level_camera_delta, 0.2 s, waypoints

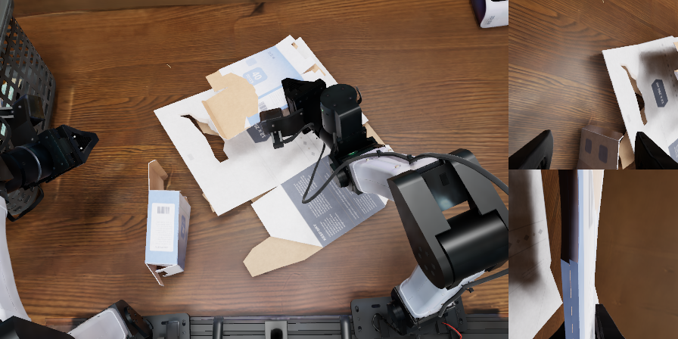R 14 739 434, -51 30 81, -16 -95 26, 6. L -349 665 286, 31 74 60, 86 -49 16, 51. Camera 870, -7 94 33, 100 7 0

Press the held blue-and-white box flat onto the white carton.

R501497500501501500494 L500500500500500500499
